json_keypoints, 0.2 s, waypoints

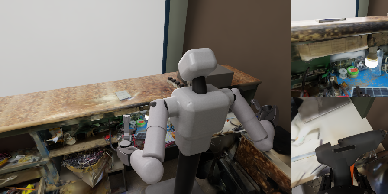R 168 -639 78, 53 -18 -83, -39 -92 -5, 47. L 257 332 182, 94 -23 -26, -24 -97 -1, 70. Camera -653 486 961, 83 -25 -50, -29 -96 0
{"right": {"points": [103.6, -617.1, 176.9, 180.7, -608.2, 79.4, 154.6, -670.1, 76.3]}, "left": {"points": [144.5, 359.9, 213.4, 245.8, 288.1, 181.4, 267.9, 375.8, 182.5]}}

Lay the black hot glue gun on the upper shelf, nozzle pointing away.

{"right": {"points": [104.8, -617.5, 179.4, 173.8, -628.9, 81.2, 164.9, -650.2, 80.1]}}
